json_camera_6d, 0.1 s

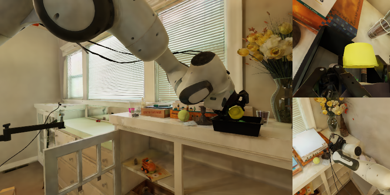R 390 64 624, 64 55 54, 77 -53 -37, 56. Camera 164, -2 -100 -3
{"arm": {"position": [0.390, 0.064, 0.624], "rotation": [-0.085, -0.652, 0.754, 0.765, -0.527, -0.370], "gripper": 0.056}}

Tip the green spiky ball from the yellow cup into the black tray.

{"arm": {"position": [0.390, 0.062, 0.624], "rotation": [-0.230, -0.539, 0.811, 0.734, -0.642, -0.219], "gripper": 0.016}}
